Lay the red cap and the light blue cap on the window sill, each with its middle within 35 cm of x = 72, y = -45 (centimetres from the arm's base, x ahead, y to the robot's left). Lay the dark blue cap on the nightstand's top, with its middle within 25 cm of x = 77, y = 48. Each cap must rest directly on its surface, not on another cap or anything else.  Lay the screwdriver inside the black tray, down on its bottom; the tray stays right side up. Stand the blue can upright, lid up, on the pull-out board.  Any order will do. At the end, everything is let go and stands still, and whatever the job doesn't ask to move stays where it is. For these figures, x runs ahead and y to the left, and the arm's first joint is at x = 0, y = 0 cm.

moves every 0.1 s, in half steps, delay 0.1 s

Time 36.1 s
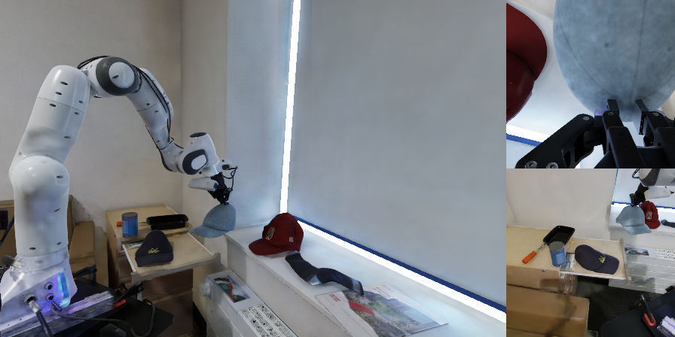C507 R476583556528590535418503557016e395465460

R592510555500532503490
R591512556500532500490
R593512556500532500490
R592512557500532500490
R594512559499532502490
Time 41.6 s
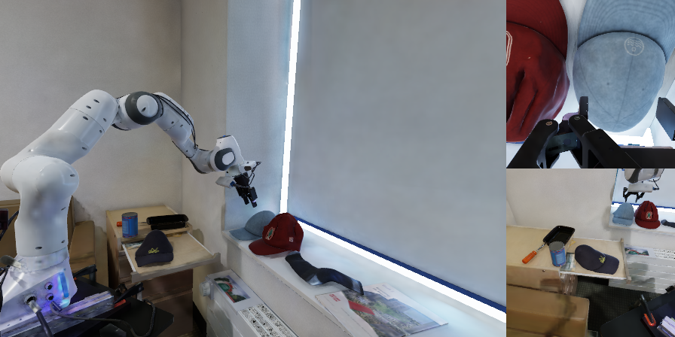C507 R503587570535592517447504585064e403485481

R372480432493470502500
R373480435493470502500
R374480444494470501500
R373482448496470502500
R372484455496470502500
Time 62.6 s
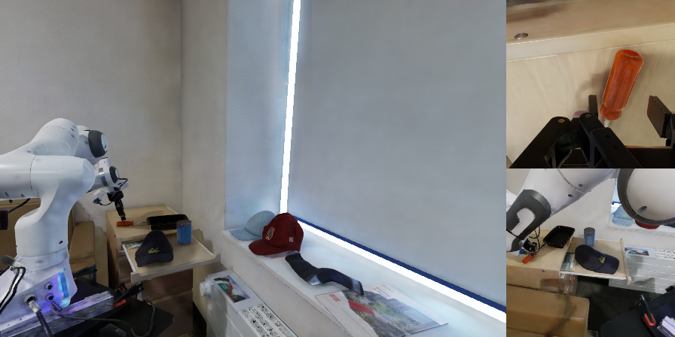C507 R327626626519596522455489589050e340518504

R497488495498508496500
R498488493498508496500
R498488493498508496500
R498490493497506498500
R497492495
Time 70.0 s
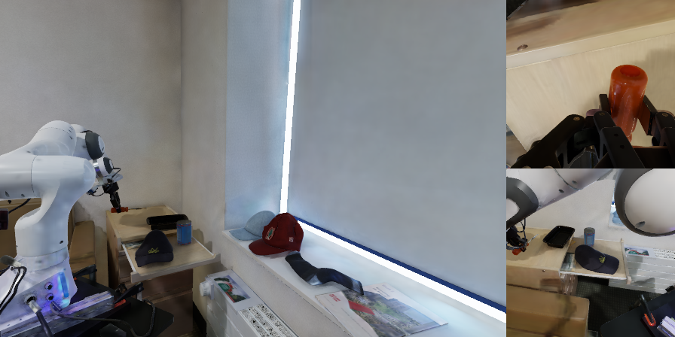C507 R321615626522596518464491593029e337521503

R499506504
R499504502
hold
hold
hold
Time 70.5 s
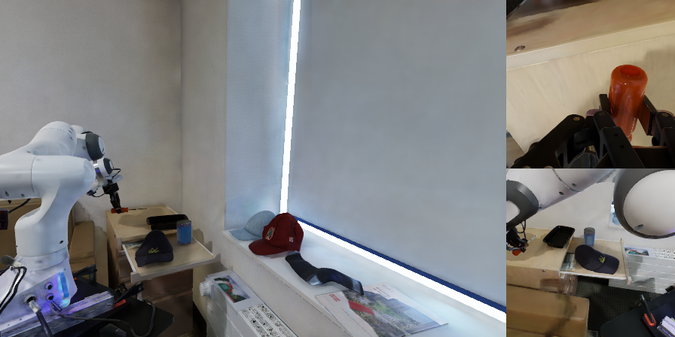C507 R320616627522596519464490593029e337522503

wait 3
R518500499500496497490
R538500497498490496490
R565500495495484493490
R588500488492482491490
R602496484489480489490
R606490479488478486490
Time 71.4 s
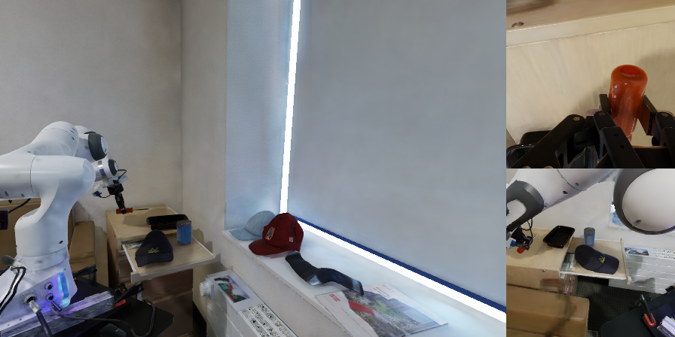C507 R328618629522596519457492590029e340521504

R602486474488476486490
R599484471487476487490
R597484467487476487490
R597484467487476487490
R597486467487476487490
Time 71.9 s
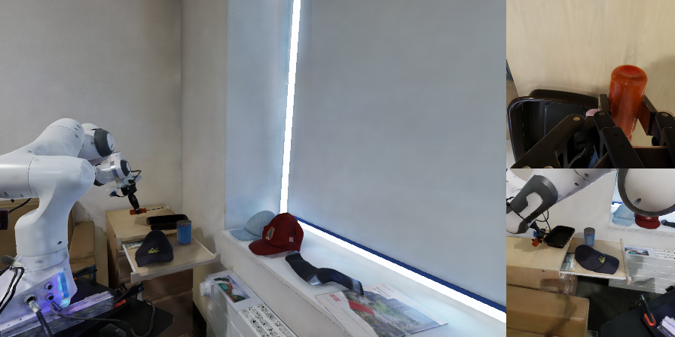C507 R347618629526595517445500583029e346517505

R597486467487476487490
R596486469489476489490
R596486469489476489490
R596488469489476489490
R594488467487476487490
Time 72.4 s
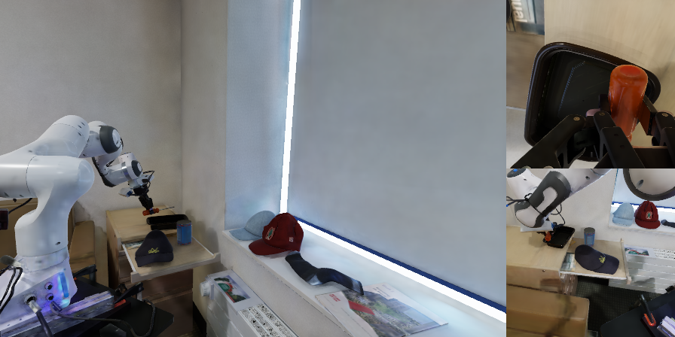C507 R366617628530594516434509574029e352514506

R578498469489478489490
R561506471491482493490
R537518473492488494490
R520524475494492495490
R508532481495494496490
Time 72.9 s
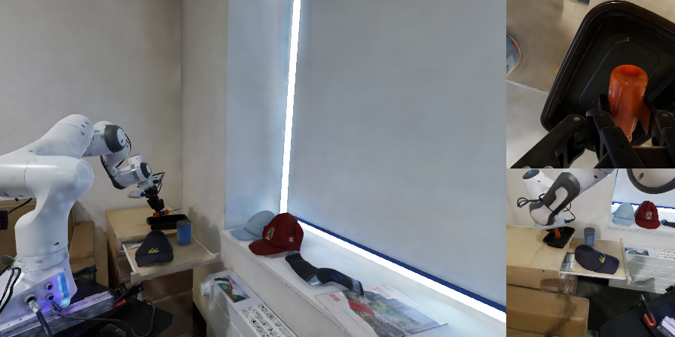C507 R379619626533593514427516566029e357513506

R502538484
R503542487
R505544491
R505540494
R505536497
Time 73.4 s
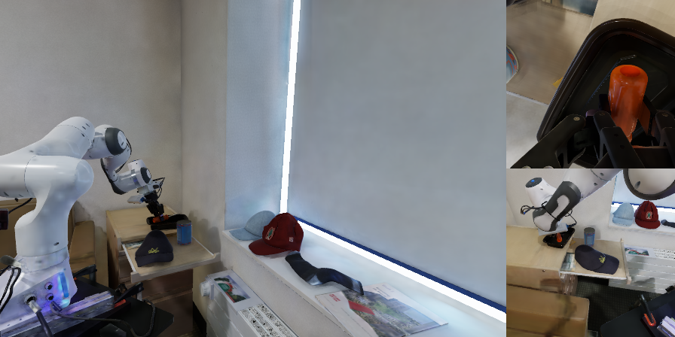C507 R379627624532594513426517565029e357516507

R506528499
R506522502
R508518503
R508516503
R506514505
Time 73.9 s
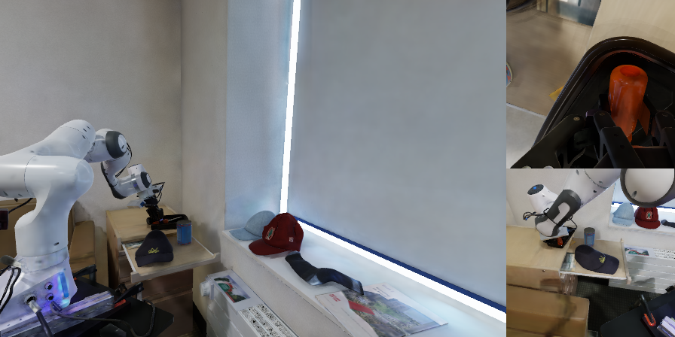C507 R379632623532594513425517564029e357519507

R506514505
R506512505
R506508505
R508506503
R508502503
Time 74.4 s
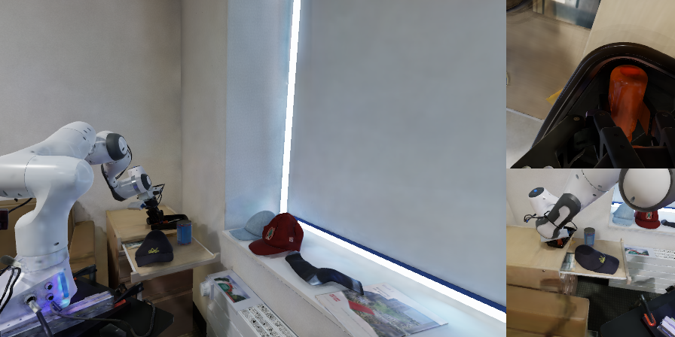C507 R379634623532594513425517564029e357521507

R506500502
R506500502
R506500502
R504500501
hold
hold
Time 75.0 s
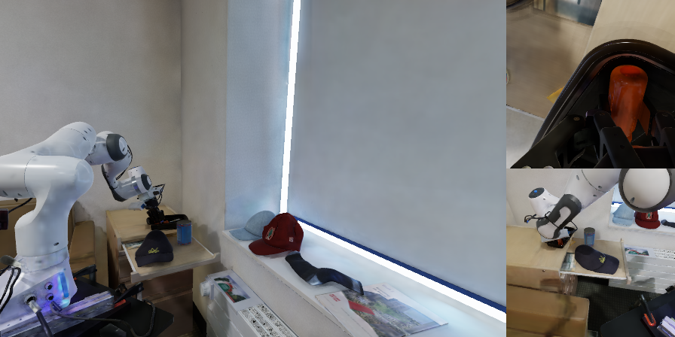C507 R379634624533593513425518564029e357521508

hold
hold
hold
hold
R500500500500500500514
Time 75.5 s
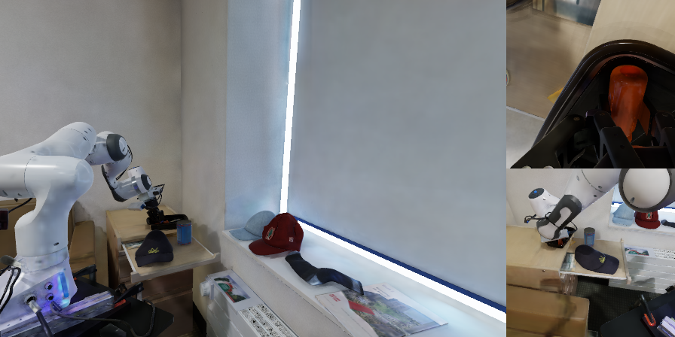C507 R380634624534593513426518564029e358521508

R500500500500500500512
R500498500500500500512
R500498500500500500506
R497482498
R494466495
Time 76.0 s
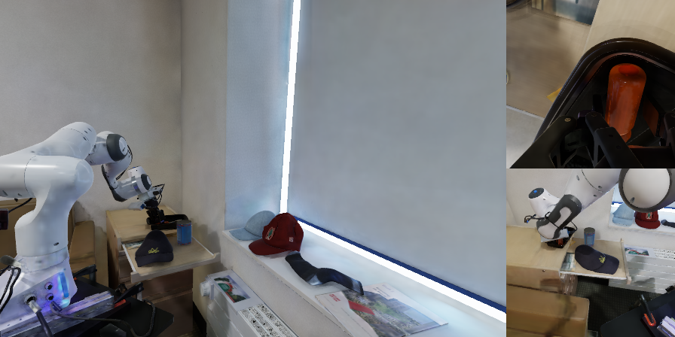C507 R379634624534593514426518564041e358521508

R491436493
R484412488
R482396471493496502500
R484392449485492503500
R491410421473482505504
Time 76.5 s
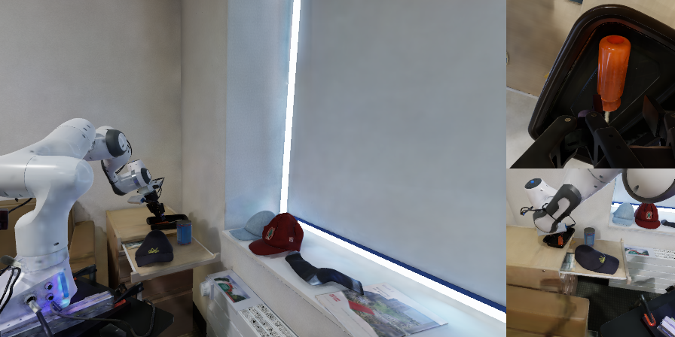C507 R378624628533593517425515564041e358516506

R500426403465472508500
R507448391459464513507
R514462386456462517500
R514470386455460518506
R508472387455460518500
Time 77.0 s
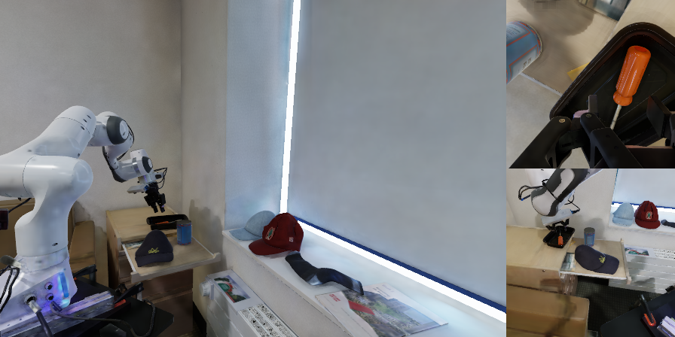C507 R380613618528596507415521548049e361503503

R502472387454458520506
R500470390455458521500
R499468392455458521507
R500468393457460522500
R499472395457460522506
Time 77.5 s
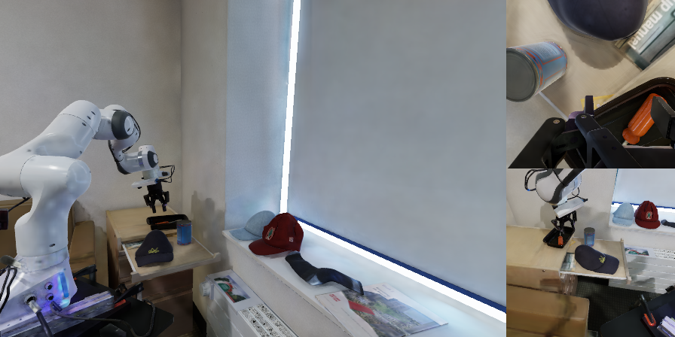C507 R384609605521597489405522521057e368497500

R499476398457460522500
R498486402457460522506
R496494408457460522500
R495504419460462522500
R494510434464466520500
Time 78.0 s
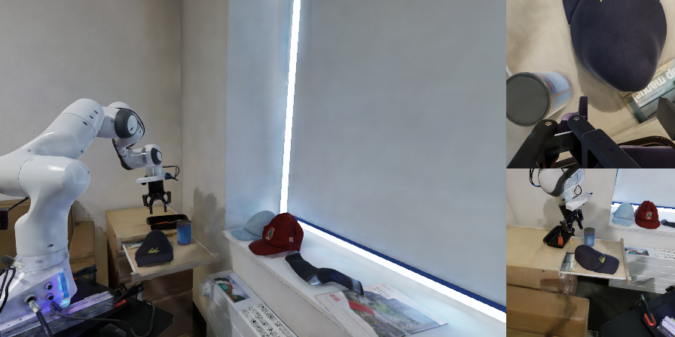C507 R387607591517594471401516493065e371496499

R493514451471470518500
R493518464475476516500
R492520471477480513500
R494518475480482512500
R495514481481484511500
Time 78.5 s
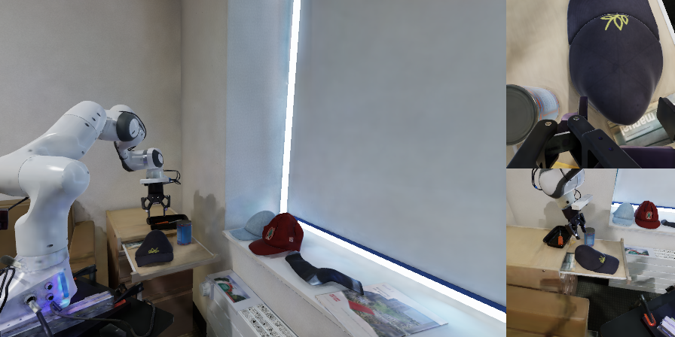C507 R387610584516590460403507477065e372498501

R496512482483486509500
R498510483484486508500
R497508485487488507500
R496506486488490506500
R496502486491492505500
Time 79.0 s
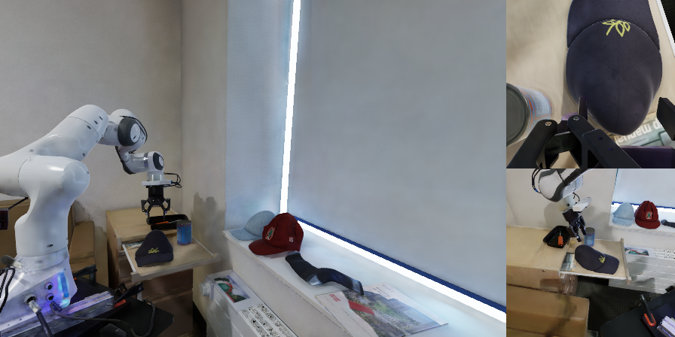C507 R387613582516588456404502471065e372502502

R496498489491494505500
R494496488492496504500
R494496488492496504500
R496496486492496504500
R496498489495496503500
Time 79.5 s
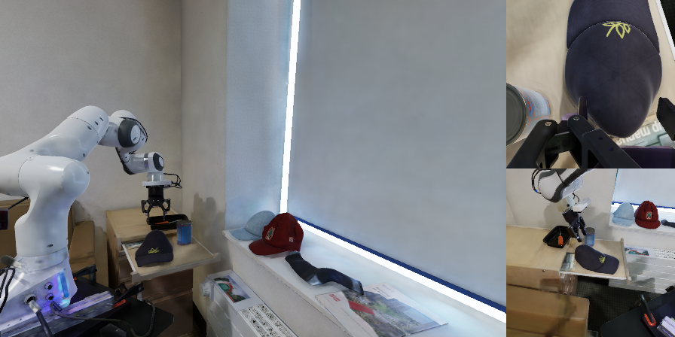C507 R387613582516588454405501469065e372503503

R497500495
R497500498
hold
hold
hold
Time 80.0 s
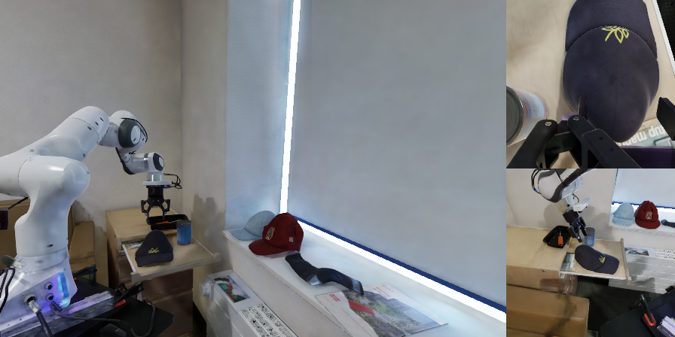C507 R387613581516587453405499467065e372504503

R499516502
R499534502499504502500
R501558506
R501578508500506500500
R501582511500506500500
R503580515503506500500
R504566518504506498500
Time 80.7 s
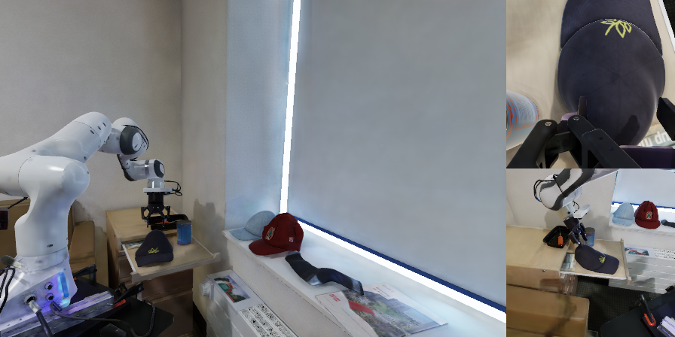C507 R387623580515585450405498468065e373511505

R504552518506506499500
R502536520507504498500
R502526520507504498500
R502516517507504498460
R502510517507504498460
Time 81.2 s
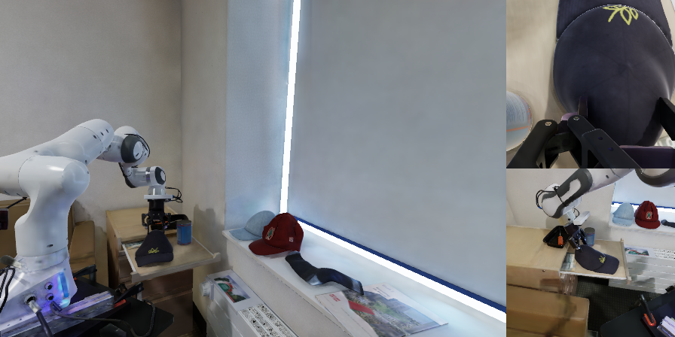C507 R387630580514585449405497469064e373518507

R502508514507504498460
R500506513507504498460
R500508510507504498460
R499508507505504497464
R498510503504504498473
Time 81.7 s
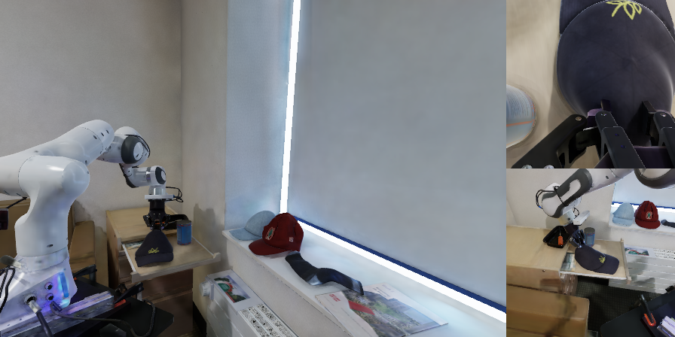C507 R388630582514586451405498469022e373518507

R498510499501502498482
R500510497501502498483
R500510497501502498483
R500510497501500498483
R500510497
R500510497
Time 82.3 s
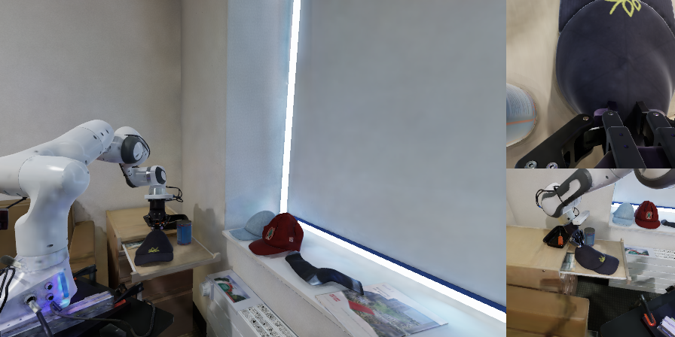C507 R387630582514586451405498470017e373518507

R500510497
R500510497
R500492497
R500476497
R498440496
R499404494
R499364492
R499336482
R498338470
R497354465493500499490
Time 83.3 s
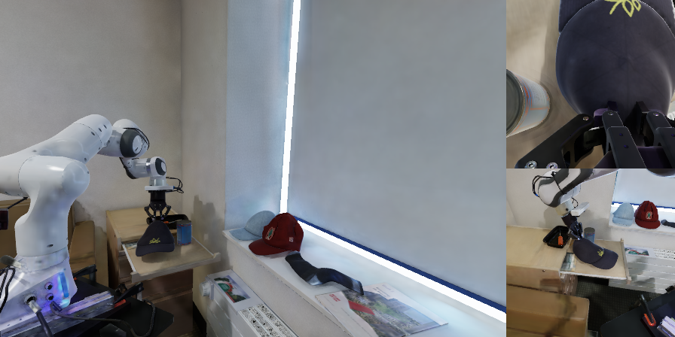C507 R388617586514588455404500471017e373512505

R497388462492498501490
R497418462492498501490
R497442465492498501490
R497456465492496501490
R498464468492496501490
